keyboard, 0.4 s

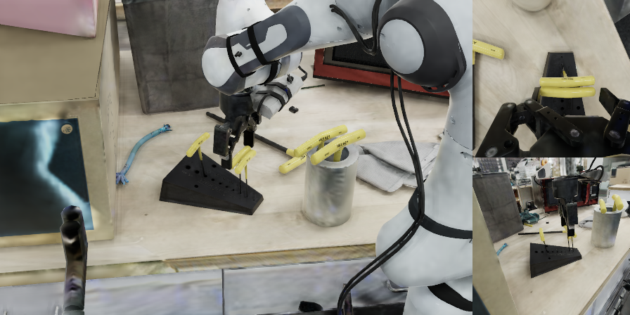R 3 883 1137, -1 100 -7, -49 -7 -87, 87. Camera 996, 0 61 79, 100 0 0

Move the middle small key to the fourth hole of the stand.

> f1
